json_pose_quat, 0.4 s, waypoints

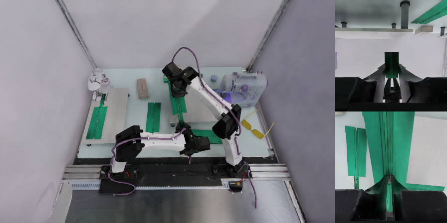R 360 -18 220, 50 5 -86, 12 -99 2, 8. L 213 -37 150, 75 9 -65, -13 99 -1, 25. Camera -183 19 958, 51 2 -86, 0 -100 -2
{"right": {"position": [0.360, -0.018, 0.220], "rotation": [0.008, -0.963, -0.060, -0.262], "gripper": 0.008}, "left": {"position": [0.213, -0.037, 0.150], "rotation": [0.417, -0.064, 0.906, 0.022], "gripper": 0.025}}

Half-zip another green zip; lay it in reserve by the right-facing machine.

{"right": {"position": [0.371, -0.014, 0.220], "rotation": [0.015, -0.958, -0.058, -0.280], "gripper": 0.001}, "left": {"position": [0.213, -0.036, 0.147], "rotation": [0.413, -0.061, 0.908, 0.027], "gripper": 0.013}}
